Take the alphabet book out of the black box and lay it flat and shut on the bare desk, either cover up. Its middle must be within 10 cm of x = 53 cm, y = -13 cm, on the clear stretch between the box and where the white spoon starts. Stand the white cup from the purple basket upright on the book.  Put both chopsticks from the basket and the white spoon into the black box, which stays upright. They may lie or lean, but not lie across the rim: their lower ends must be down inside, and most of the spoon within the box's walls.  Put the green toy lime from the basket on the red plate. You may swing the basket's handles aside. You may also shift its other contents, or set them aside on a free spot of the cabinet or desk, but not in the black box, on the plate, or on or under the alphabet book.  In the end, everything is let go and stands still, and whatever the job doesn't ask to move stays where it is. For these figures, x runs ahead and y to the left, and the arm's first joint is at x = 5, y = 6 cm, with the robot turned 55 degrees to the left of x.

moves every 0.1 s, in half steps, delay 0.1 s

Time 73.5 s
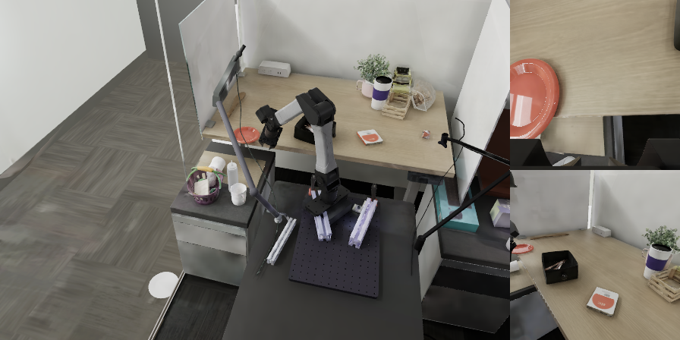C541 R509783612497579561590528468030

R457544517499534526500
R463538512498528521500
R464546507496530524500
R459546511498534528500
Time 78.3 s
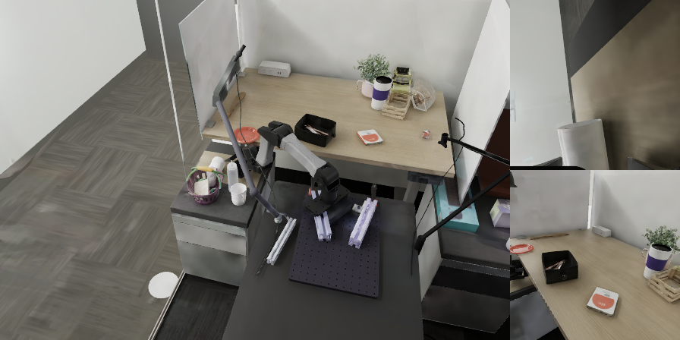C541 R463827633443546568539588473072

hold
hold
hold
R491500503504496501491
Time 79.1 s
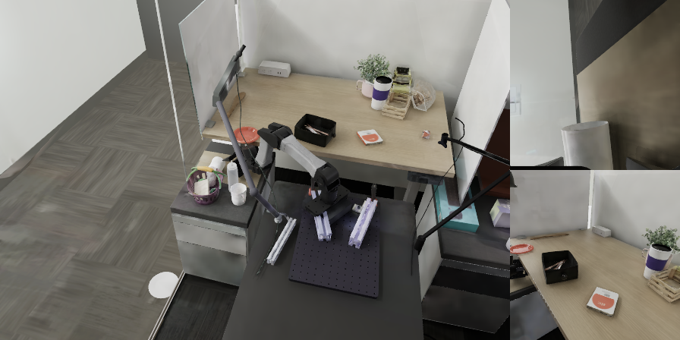C541 R459827635438541567539590481074

R479506503509488501500
R483504503509488501500
R484504502507488500500
R484504502507490500500
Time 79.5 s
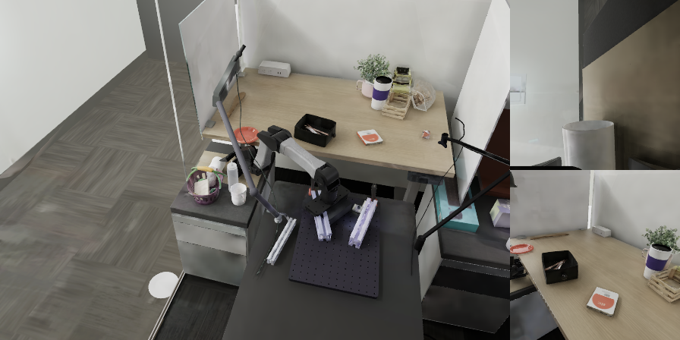C541 R455828635433536565539592488074

R485504504507490500500
R491504503504492501500
R496504499
R501504498
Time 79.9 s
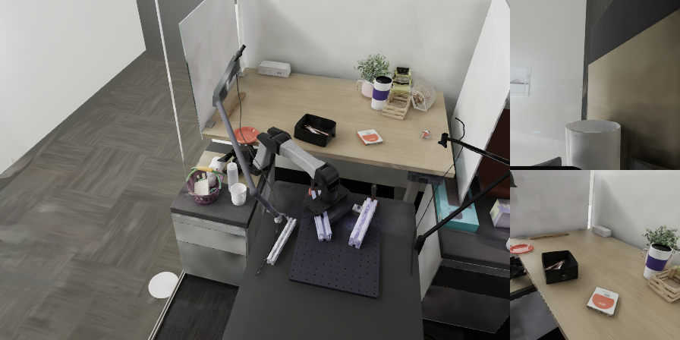C541 R453828636430534563538592493074

R503504499
R503504499
R503504499
R502504501
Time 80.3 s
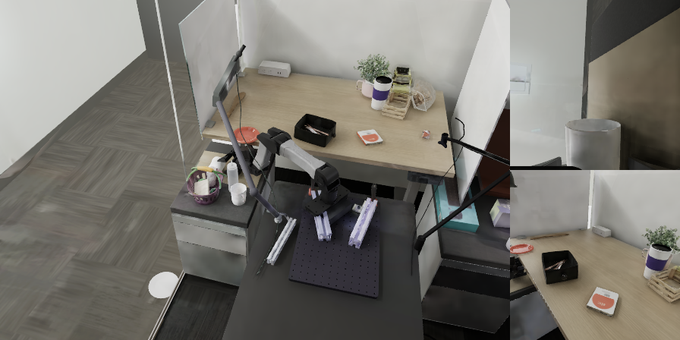C541 R453828636430534563538592493074

R502504501
R496504502
R489504502
R484502502
R483502501501500498500
R479502498501500496500
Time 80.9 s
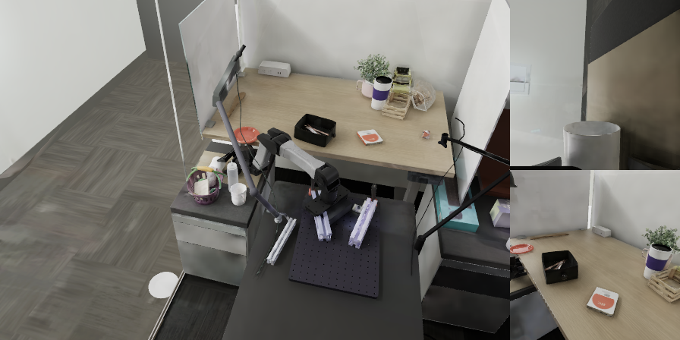C541 R452829637430534563538592493074

R479504498
R481502497500502493500
R480504494500502493500
R477504492500502493500
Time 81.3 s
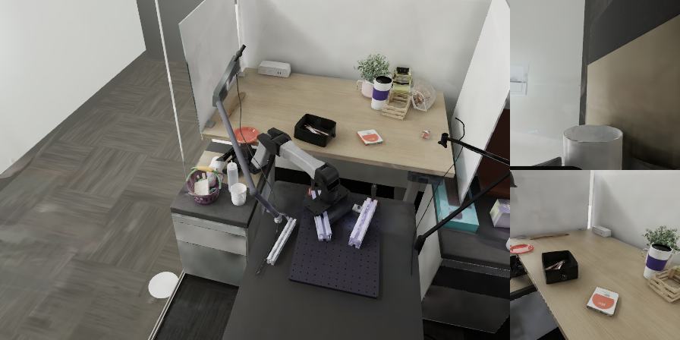C541 R451829639431536562540591492074

R477502492500504493500
R475504491501504491500
R476504489501502491500
R479504488500502493500
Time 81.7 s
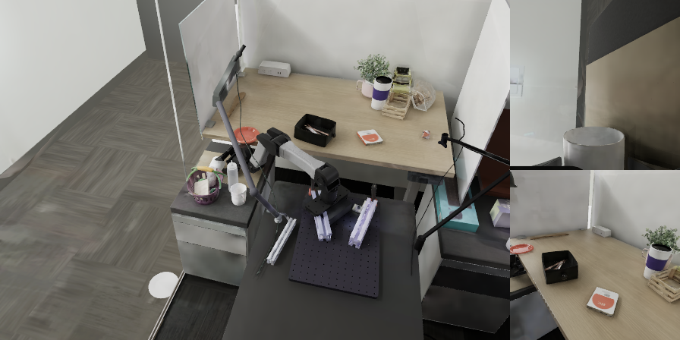C541 R449829639433538563543590491074

R483504486
R486502486
R486502486
R486502486
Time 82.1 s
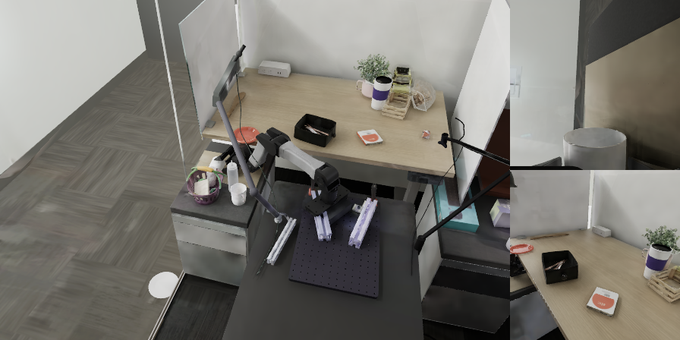C541 R449829640434539564544590491074

R486502486
R488502485
R490502486
R492502487
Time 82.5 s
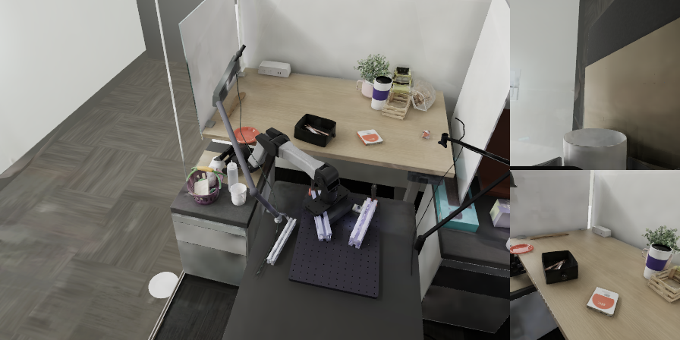C541 R449829640435539565544589491074

R492502487
R492502487
R491500489
R492498490
R491498492
R493496493
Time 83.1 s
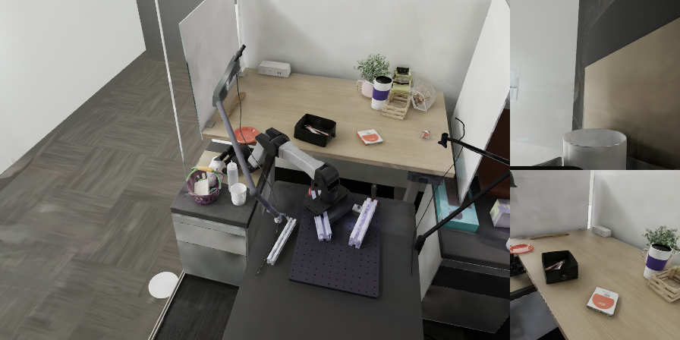C541 R449829640435539565544589491073

R493496493
R493496493
R494496491
R493496493
R493496493
R494496491
R494496491
R494496491
R494496491500496500491
R494496491500496500491
